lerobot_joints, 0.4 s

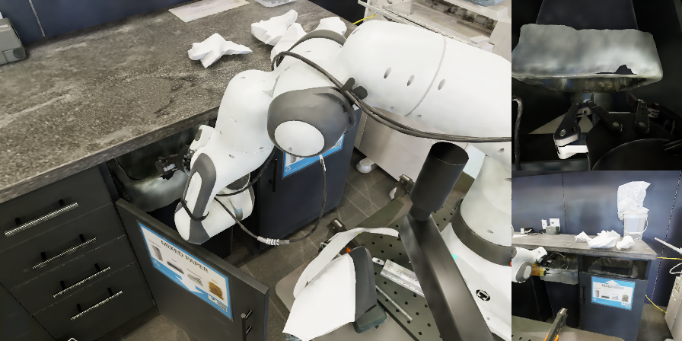R joints 41 76 -7 -91 38 228 -4, 678 298 -153, 87 6 -48, -7 100 0, 75. Camera -100 553 581, 58 -40 -71, -57 -82 0
{"j1.pos": 41.2, "j2.pos": 76.1, "j3.pos": -6.7, "j4.pos": -91.4, "j5.pos": 38.2, "j6.pos": 227.7, "j7.pos": -3.9, "grip.pos": 85}

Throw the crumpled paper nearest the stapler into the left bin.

{"j1.pos": 39.0, "j2.pos": 46.3, "j3.pos": -1.5, "j4.pos": -134.0, "j5.pos": 31.4, "j6.pos": 226.5, "j7.pos": 0.5, "grip.pos": 100}
